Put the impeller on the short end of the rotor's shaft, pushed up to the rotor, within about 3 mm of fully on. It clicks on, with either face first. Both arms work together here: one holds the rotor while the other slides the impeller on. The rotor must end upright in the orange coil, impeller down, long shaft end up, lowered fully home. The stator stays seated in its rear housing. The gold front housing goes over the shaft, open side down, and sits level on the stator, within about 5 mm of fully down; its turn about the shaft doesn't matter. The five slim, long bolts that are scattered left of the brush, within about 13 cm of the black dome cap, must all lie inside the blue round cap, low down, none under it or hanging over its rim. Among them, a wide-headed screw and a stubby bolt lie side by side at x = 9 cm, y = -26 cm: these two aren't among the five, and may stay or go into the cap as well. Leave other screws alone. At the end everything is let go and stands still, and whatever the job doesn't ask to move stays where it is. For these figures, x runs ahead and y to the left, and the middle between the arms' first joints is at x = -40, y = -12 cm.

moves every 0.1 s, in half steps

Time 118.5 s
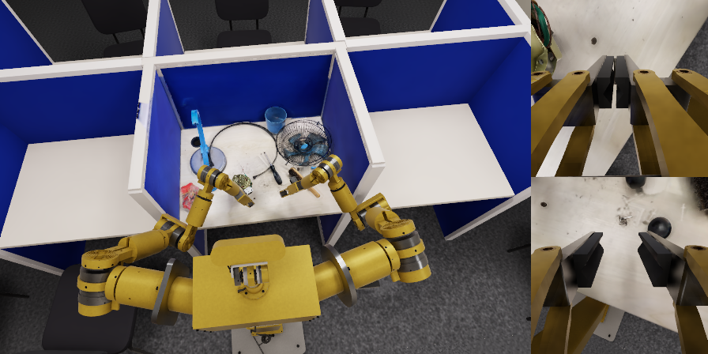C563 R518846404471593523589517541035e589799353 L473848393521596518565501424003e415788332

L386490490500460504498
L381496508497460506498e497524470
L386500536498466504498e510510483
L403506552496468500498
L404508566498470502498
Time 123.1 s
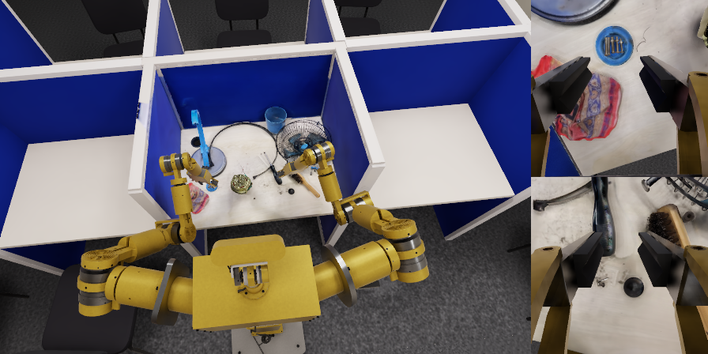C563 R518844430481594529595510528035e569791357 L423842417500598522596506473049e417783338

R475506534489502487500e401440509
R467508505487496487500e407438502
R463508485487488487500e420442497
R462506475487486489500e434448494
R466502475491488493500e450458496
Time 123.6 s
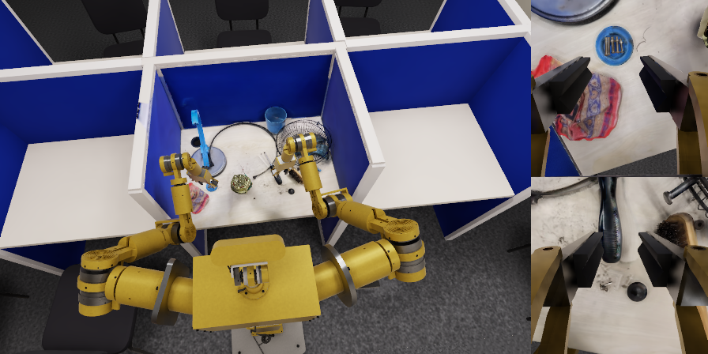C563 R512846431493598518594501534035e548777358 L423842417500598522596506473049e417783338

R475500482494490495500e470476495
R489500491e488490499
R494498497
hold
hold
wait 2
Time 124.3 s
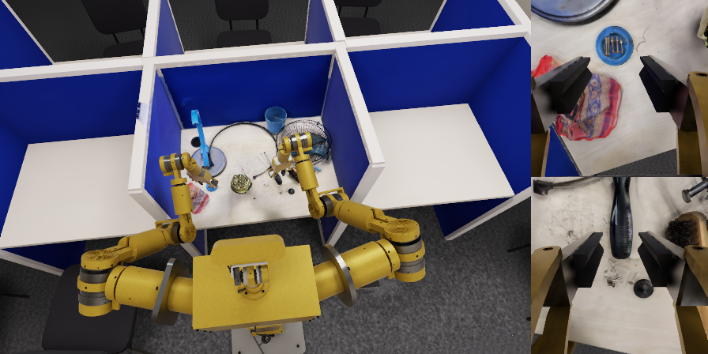C563 R510846429494598516593500537035e545774357 L423842417500598522596506473049e417783338

R497510516500502500516
R491520529500502502516
R494530520500502502512
R499540508
R500544500e525512512
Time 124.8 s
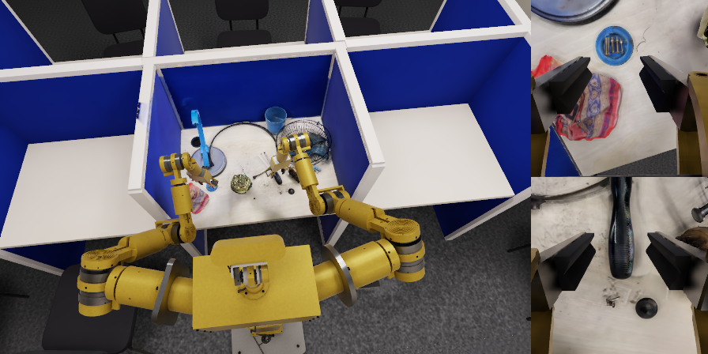C563 R507853434492598517593501536052e546772359 L423842417500598522596506473049e417783338

R502546496e527514512
R512536501
R506524499
R502512500500500498495
R500504500500500498495
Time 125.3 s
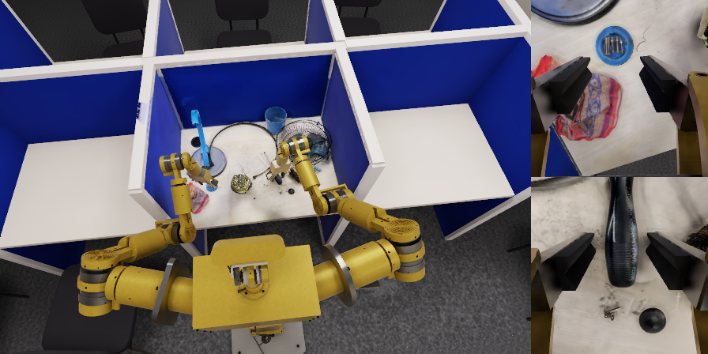C563 R508860433493598516593500536050e549775360 L423842417500598522596506473049e417783338

R498500500500500500492
R500500500500500500492
R502500500500500500492
R500500498498500500492
R500500500500500500492
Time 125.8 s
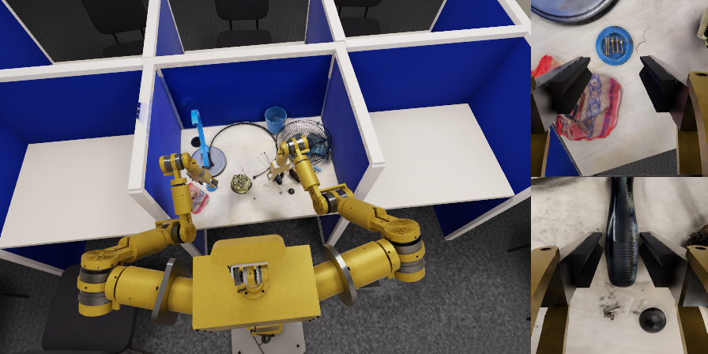C563 R508860433494598516593500536036e549774361 L423842417500598522596506473049e417783338

R500498502500500500492
R500500498500500500492
R500500498500500500492
R500502500500500500495
R500500500500500500495
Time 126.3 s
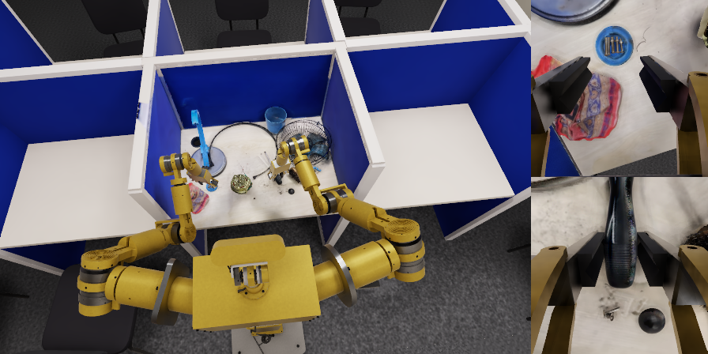C563 R508860433493598516593500536031e549774361 L423842417500598522596506473049e417783338

R500500500500500500506
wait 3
R504496500500494500500
R506492499500488500500
R510496501500478500500
R510500501500470500500
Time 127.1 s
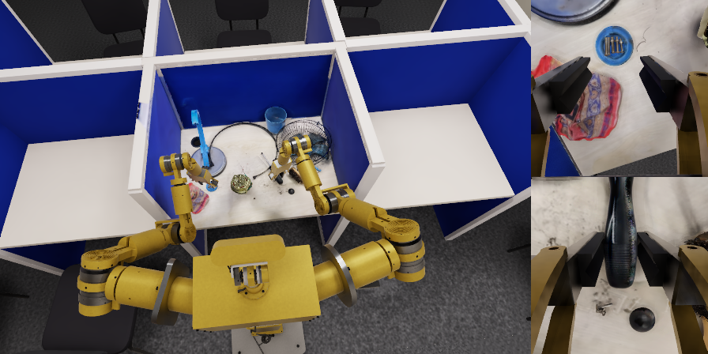C563 R509859433491598515587501549031e551775361 L423842417500598522596506473049e417783338

R510506501500482500500
R508508501500492500500e521506510
R504506500500496500522e517502510
R508502505500500498522
R502500500500500500514
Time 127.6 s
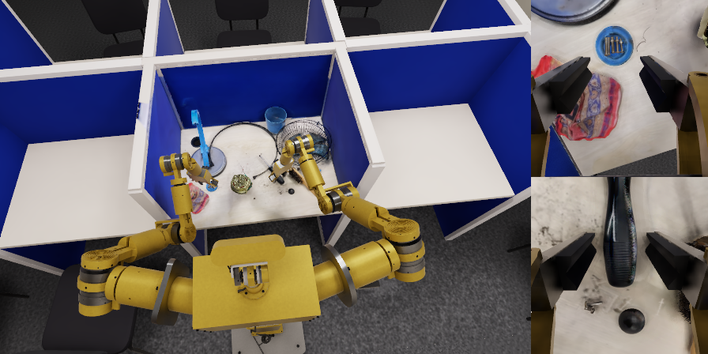C563 R510860433490598514584501554051e554777363 L423842417500598522596506473049e417783338

hold
hold
hold
hold
R500474500
R500448500
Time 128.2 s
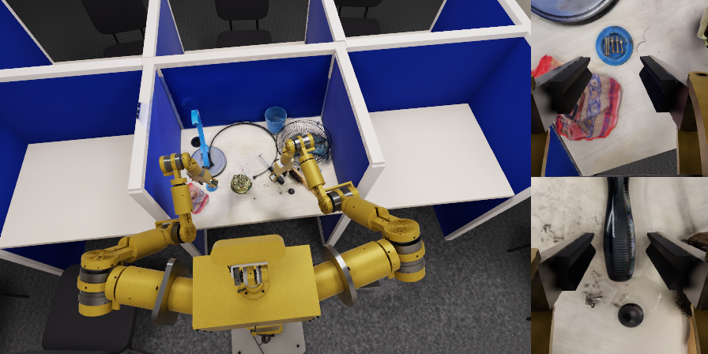C563 R511857432490599514584501554051e554777362 L423842417500598522596506473049e417783338

R499436492
R500434480
R501446466
R502458454
R501480470
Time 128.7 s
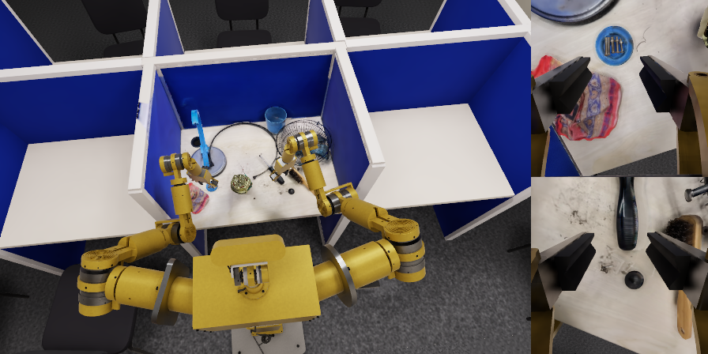C563 R512843425490598515584500554051e554778361 L423842417500598522596506473049e417783338

R499498494e510504503
Re509500507
R504502502
hold
hold
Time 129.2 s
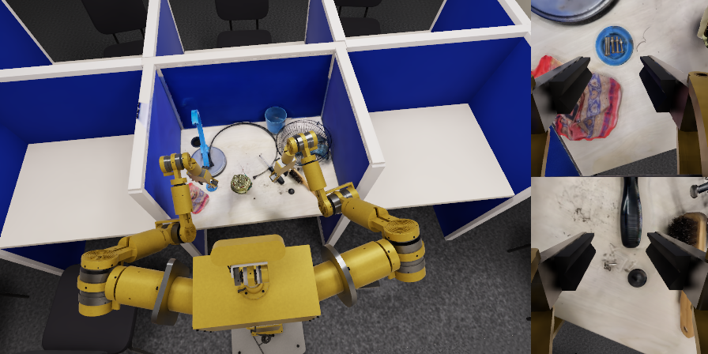C563 R511843424490598514584501554051e555779361 L423842417500598522596506473049e417783338

hold
hold
hold
hold
hold
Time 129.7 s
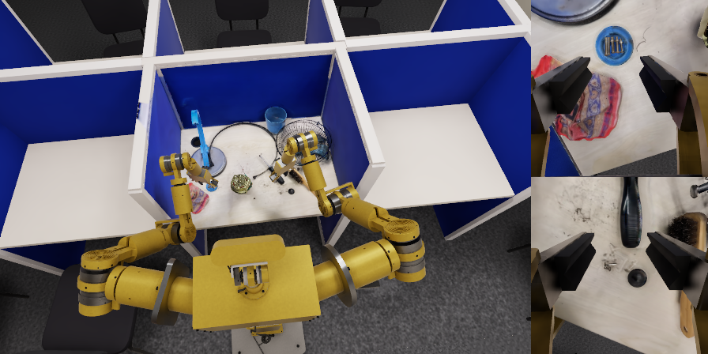C563 R511843424490598514584501554051e555779361 L423842417500598522596506473049e417783338

hold
hold
hold
hold
hold
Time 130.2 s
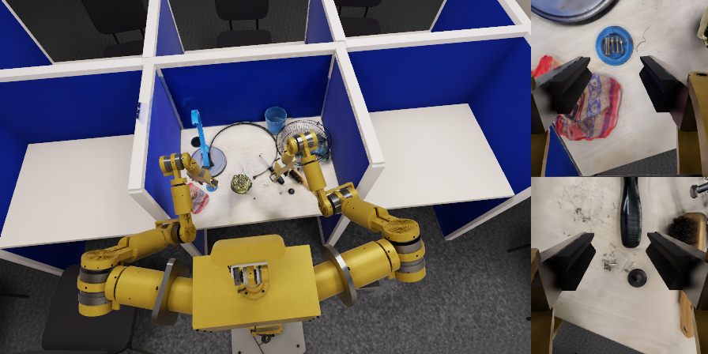C563 R511843424490598514584501554051e555779361 L423842417500598522596506473049e417783338

done
